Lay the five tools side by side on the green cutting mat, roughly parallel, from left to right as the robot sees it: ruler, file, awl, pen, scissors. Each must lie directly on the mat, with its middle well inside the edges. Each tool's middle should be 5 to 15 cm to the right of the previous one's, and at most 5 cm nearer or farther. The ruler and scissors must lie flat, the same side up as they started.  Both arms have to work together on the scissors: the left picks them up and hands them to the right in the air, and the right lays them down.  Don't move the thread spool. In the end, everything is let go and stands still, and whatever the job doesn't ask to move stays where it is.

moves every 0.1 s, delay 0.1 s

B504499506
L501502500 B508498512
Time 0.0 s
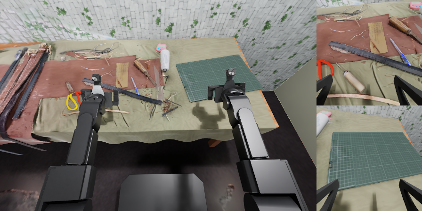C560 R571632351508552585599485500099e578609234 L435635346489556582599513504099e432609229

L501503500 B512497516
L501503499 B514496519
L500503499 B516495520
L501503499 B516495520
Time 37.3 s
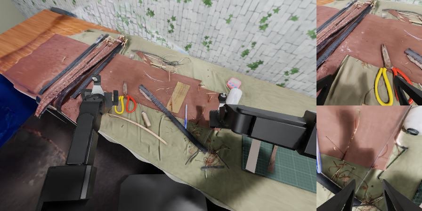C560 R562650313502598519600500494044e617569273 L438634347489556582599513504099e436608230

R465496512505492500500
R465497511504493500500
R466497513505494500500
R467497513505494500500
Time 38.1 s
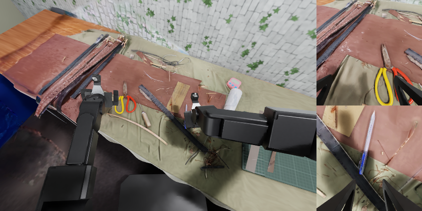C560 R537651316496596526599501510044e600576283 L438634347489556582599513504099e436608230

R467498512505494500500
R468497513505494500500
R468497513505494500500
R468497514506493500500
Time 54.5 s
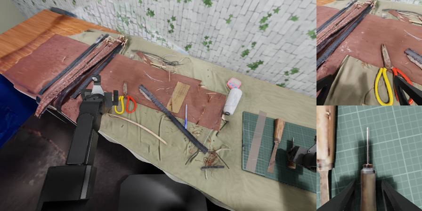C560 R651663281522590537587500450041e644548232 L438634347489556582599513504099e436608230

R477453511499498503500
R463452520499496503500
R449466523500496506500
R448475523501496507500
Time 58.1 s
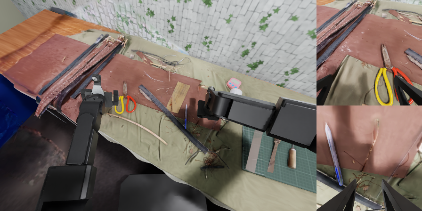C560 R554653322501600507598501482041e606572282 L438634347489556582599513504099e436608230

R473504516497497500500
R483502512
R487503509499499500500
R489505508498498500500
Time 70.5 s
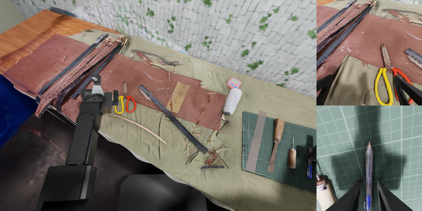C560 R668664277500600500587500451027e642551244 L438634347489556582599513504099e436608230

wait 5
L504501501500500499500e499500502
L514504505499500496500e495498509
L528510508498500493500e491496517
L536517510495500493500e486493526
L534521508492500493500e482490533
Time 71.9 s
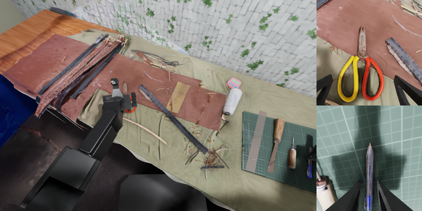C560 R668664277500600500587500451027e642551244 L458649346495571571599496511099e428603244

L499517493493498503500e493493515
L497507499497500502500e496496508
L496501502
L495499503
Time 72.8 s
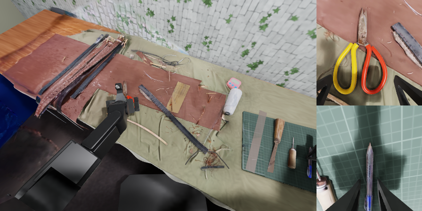C560 R668664277500600500587500451027e642551244 L459655343492576564599499514099e426601249

hold
hold
L497501501500500500460
L495503502500501500460
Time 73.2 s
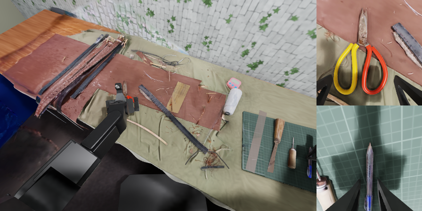C560 R668664277500600500587500451027e642551244 L459655344492576564599499513092e426601250

L494502503500501500469
L492503503500500501490
L493503503
L493503503
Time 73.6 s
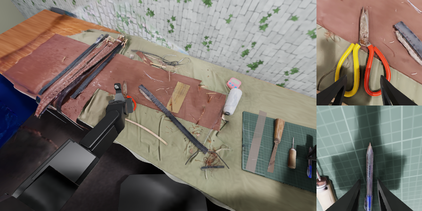C560 R668664277500600500587500451027e642551244 L457657344493577564599499512053e425600250

L493503503500500500500
L493504503
L492503503
L493505502500500500500
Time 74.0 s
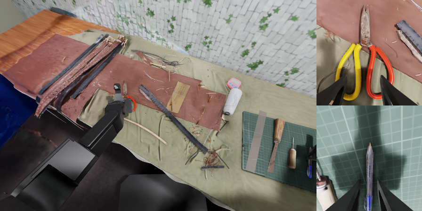C560 R668664277500600500587500451027e642551244 L456658345494577563599499511053e424600251

L494506502
L494505502
L496506501
L498506502
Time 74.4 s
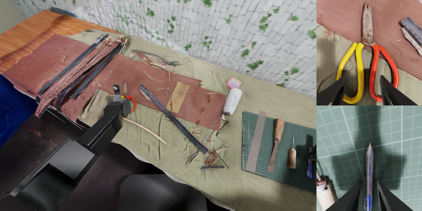C560 R668664277500600500587500451027e642551244 L454661345494577563600500510053e424599251

L499506502
L501506501
L501506501
L501506501
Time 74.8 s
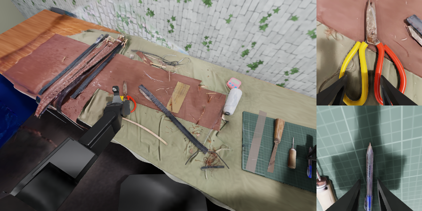C560 R668664277500600500587500451027e642551244 L453663345493577563599501510053e424599251

L501507501
L500500500500500500500
L500500500
hold
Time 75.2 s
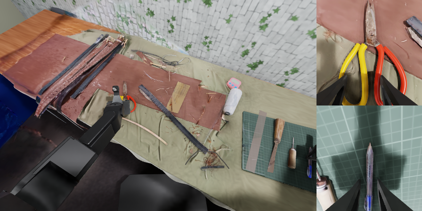C560 R668664277500600500587500451027e642551244 L453663346494576564600500509053e424599252

L503500501
L503500500501500500460
L503500500501500500460
L502501499500500499460
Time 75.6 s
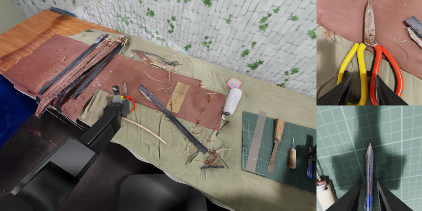C560 R668664277500600500587500451027e642551244 L453663346494576565600500509029e424599252

L501502499500499500481
L502502499
L501501499
hold
R500492500 L500494499
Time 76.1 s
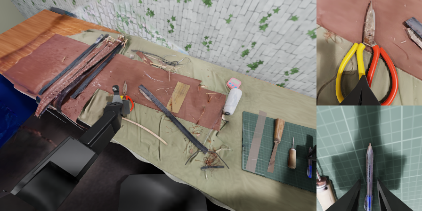C560 R668664277500600500587500451027e642550244 L453663346493576565600500510000e424599252

R500485500 L501486499
R498468501 L501468500
R500455499 L504452503
R498460500 L501452503503502500500
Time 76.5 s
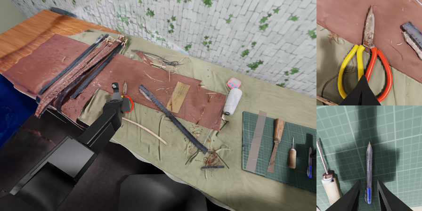C560 R670654278501600500587499450027e644543242 L453653346493578563599500512000e422598252

R495474498 L501459502503502500500
R489493496 L503476501502502500500
R488500497499499503500 L503489501502502500500
R494501496 L501498499
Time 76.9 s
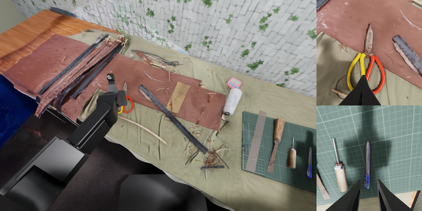C560 R670647278501600501587499451027e647535240 L453644346493577564599499511000e419597251

R496501496
R496501497
R496501497
R497501498
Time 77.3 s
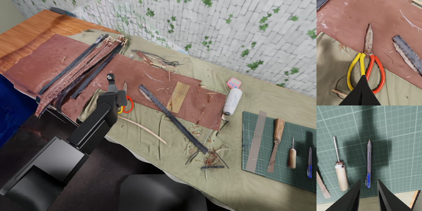C560 R669647278500600500587500451027e647535240 L453644346493577564599499511000e419597251

R499500498
hold
hold
hold
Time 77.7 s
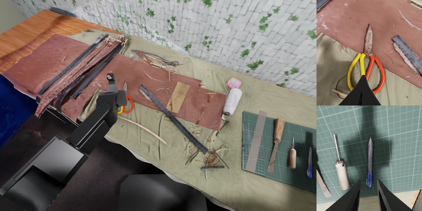C560 R668647277500600500587500451027e647535240 L453644346494576564599500510000e418597251

hold
hold
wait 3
L500503500500501500540
L499506500500502500540
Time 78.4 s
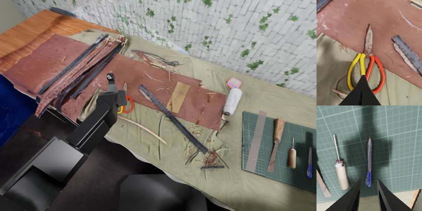C560 R669647277500600500587500451027e647534240 L453643346494576564599500510004e418597251

L497509499499502500536
L496509499499501500515
L496511498
L497512498498501499500
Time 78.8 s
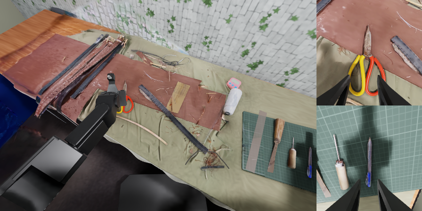C560 R669647277500600500587500451027e647534240 L453644347495575566600500507044e417596251

L497513497
L494513497499501500500
L495512497
L495513496
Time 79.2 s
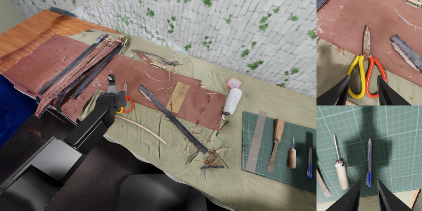C560 R669647277500600500587500451027e647534240 L453646348497574567600500504044e417596251

L496515495497500499500
L497515495497501499500
L495515496
L495513496
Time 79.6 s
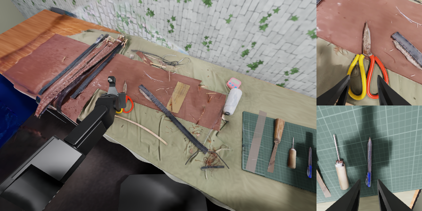C560 R669647277500600500587500451027e647534240 L452649348499575566600500502044e417596251

L496514495498500499500
L498514496
L496515495
L496516495497500499500
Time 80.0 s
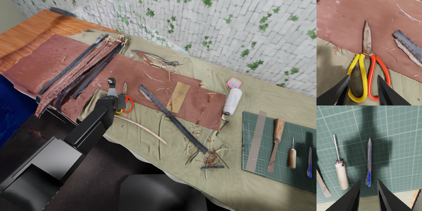C560 R669647277500600500587500451027e647534240 L451651348500575567600500501044e417596251

L498513495
L497513496
L498513496
L499515496
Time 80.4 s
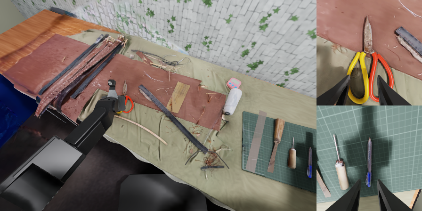C560 R669647277500600500587500451027e647534240 L451654347500575566600500500044e417596251

L501514496
L501513496
L502512497
L502513497
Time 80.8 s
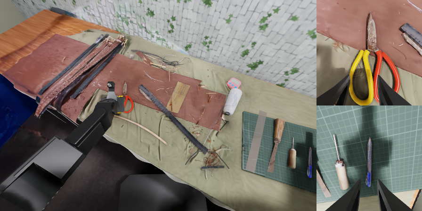C560 R669647277500600500587500451027e647534240 L449657347499575566600501500044e417596251

L503514497
L505514497
L508511498
L508511498
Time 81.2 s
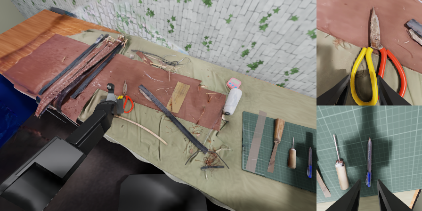C560 R669647277500600500587500451027e647534240 L448660347499576565600502500044e417596251

L508511498
L507512498
L507511498
L507511498
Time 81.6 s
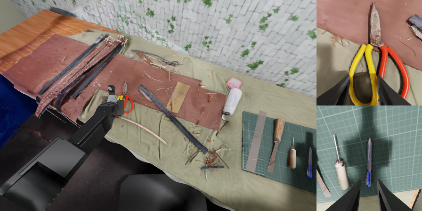C560 R669647277500600500587500451027e647534240 L448663346499576565600501500044e418597251

L508511498
L500500500500500500500
L500500500
hold
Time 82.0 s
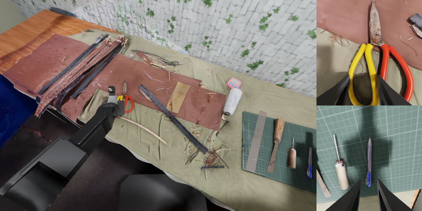C560 R669647277500600500587500451027e647534240 L448663346499575566600501500044e418597251

L504502500
L504502500500500499460
L504502499500500499460
L503502499500500499469
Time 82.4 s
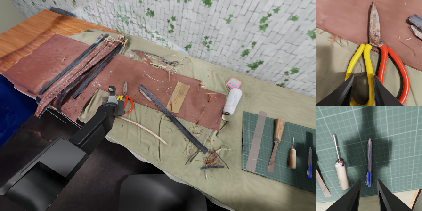C560 R669647277500600500587500451027e647534240 L449663347500575566600501499021e418597251

L500503499499499500490
L499503499
L500502500
L499502500
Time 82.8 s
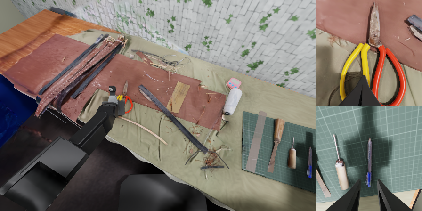C560 R669647277500600500587500451027e647534240 L448663347499575566600501500000e418597251

L499494500
L498487500
L503468501
L502451503503501499500
L502448505505502499500
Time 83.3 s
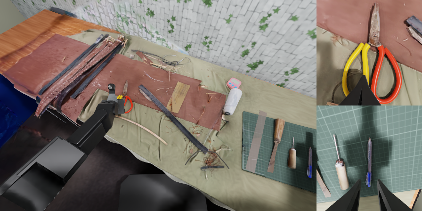C560 R669647277500600500587500451027e647534240 L449657346498577563600501501000e417596251

L503457502504502499500
L503475501
L501487501
L499496500
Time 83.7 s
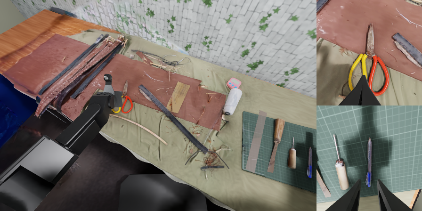C560 R669647277500600500587500451027e647534240 L450645347501575566600500500000e413594250

L498497499
L498497499
L498497499
L499499499
hold
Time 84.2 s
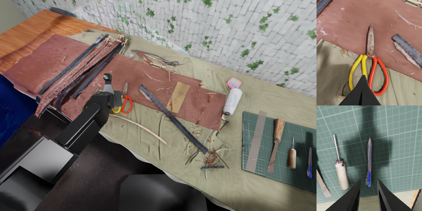C560 R669647277500600500587500451027e647534240 L449644347500575566600500499000e412594250

hold
hold
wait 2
L501504500499501500540
L502508500499501500540
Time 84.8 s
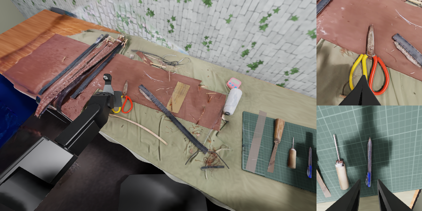C560 R669647277500600500587500451027e647534240 L449644347500575566600500499004e412594250

L503517501499502500540
L505523501498503500520
L504521500497502500507
L506517501
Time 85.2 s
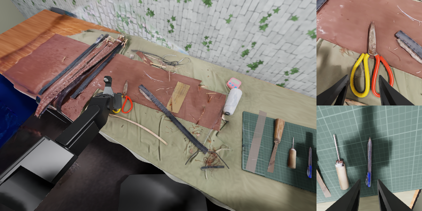C560 R669647277500600500587500451027e647534240 L448648347501575566600502497049e412594250

L510515502
L511515501498501498500
L511513501498502498500
L509510502
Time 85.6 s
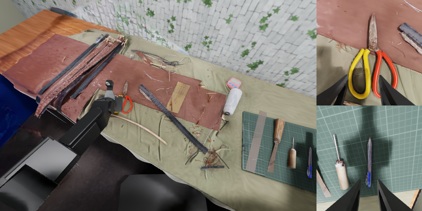C560 R669647277500600500587500451027e647534240 L448654346501576565600502496049e414594250

L508506503
L510505504
L511506504
L510507504
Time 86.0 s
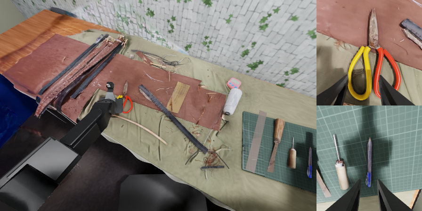C560 R669647277500600500587500451027e647534240 L448657346501576564600502495049e414595250

L510504504
L510501505
L510499505
L510499505
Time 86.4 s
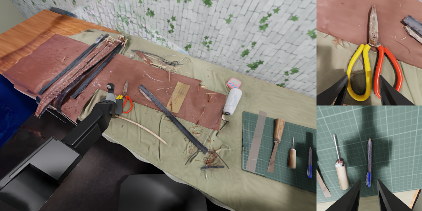C560 R669647277500600500587500451027e647534240 L448658345501577564600502495049e415595250

L510498505
L510499505
L508498505
L504499504
L500500502
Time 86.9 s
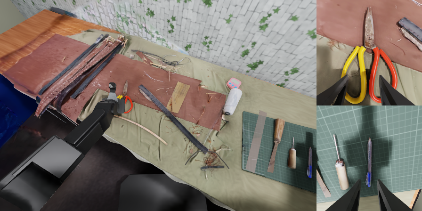C560 R669647277500600500587500451027e647534240 L450658346503577564600501495049e416595251

hold
hold
hold
L503502500
L505504500
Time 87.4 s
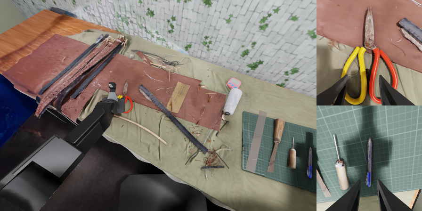C560 R669647277500600500587500451027e647534240 L450658347503577564600501495049e416595252

L506504499500500499500
L504505500
L502506500
L502507499
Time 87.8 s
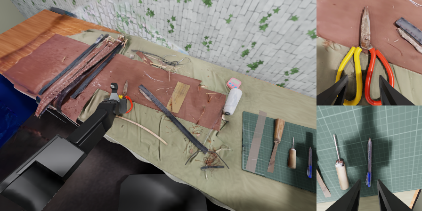C560 R669647277500600500587500451027e647534240 L452659347504576565600500495049e417596252

L502506499
L502507500
L500507500
L500507500
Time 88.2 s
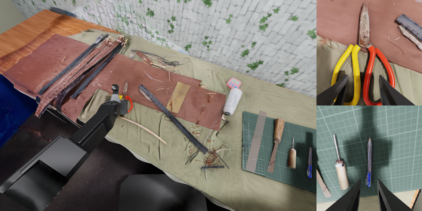C560 R669647277500600500587500451027e647534240 L453662347504576565600500495049e418596252

L500506500
L500507500
L500507500
L500507499
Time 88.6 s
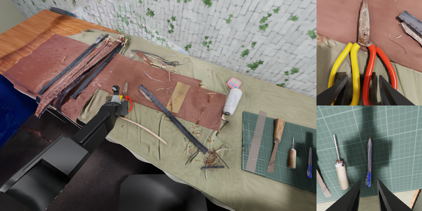C560 R669647277500600500587500451027e647534240 L453664347504576565600500495049e419597253

L500507499
L500507500
L500510498
L500500500500500500500
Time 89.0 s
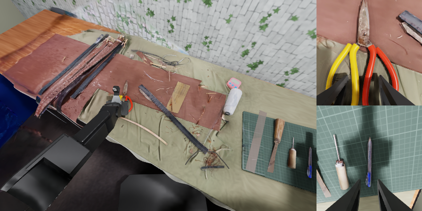C560 R669647277500600500587500451027e647534240 L453665348504575566600500494049e420597254

L500500500
L498501500
hold
L499500501501500500460
L500500501501500500460
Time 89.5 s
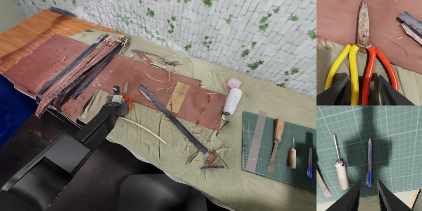C560 R669647277500600500587500451027e647534240 L453665348504575566600500494042e420597254

L499500500500500500465
L500500500500500500474
L499500500500500500474
L500500500500500500474
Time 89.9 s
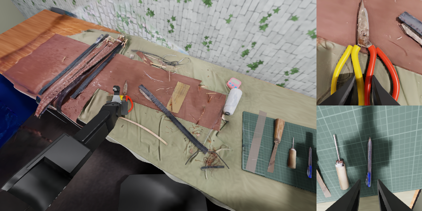C560 R669647277500600500587500451027e647534240 L453665348504575566600500494027e420597254

L500493500
L500485500
L499469500
L501454500
L496453501504501501490
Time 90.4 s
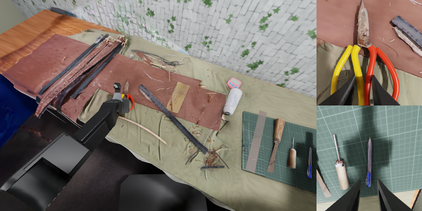C560 R669647277500600500587500451027e647534240 L455658348505577563600498495027e419596254

L496458501504501501490
L497478498
L497491499
L494499498
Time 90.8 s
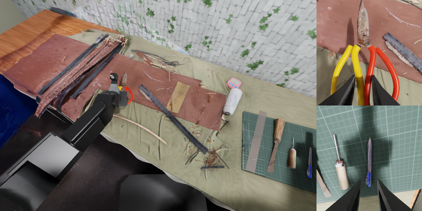C560 R669647277500600500587500451027e647534240 L456645349506575565600498493027e415594253

L493500497
L493500498
L493500498
L495501497
L497501497
hold
